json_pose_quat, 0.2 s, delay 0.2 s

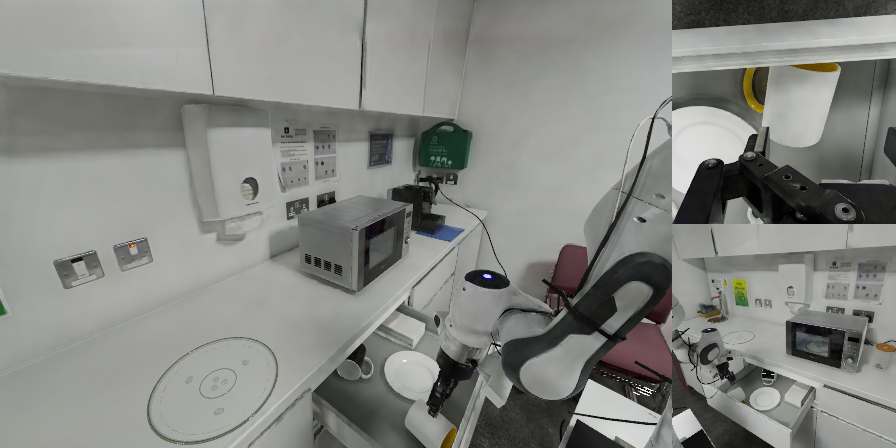R 356 189 -40, 13 3 -99, -14 99 1, 87. Camera 144 662 548, 74 -59 -32, -62 -78 0
{"arm": {"position": [0.356, 0.189, -0.040], "rotation": [0.065, -0.071, 0.995, 0.010], "gripper": 0.087}}

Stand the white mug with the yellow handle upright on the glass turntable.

{"arm": {"position": [0.350, 0.193, -0.046], "rotation": [0.060, -0.105, 0.993, 0.004]}}
